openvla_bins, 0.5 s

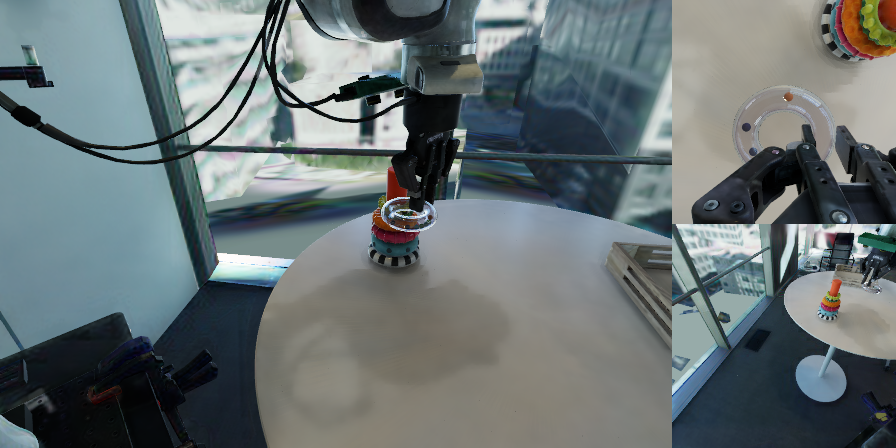R 132 -37 555, 2 86 51, 71 -37 59, 22. Camera 428, -3 -88 -48

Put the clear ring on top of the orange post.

128 69 167 128 128 128 0
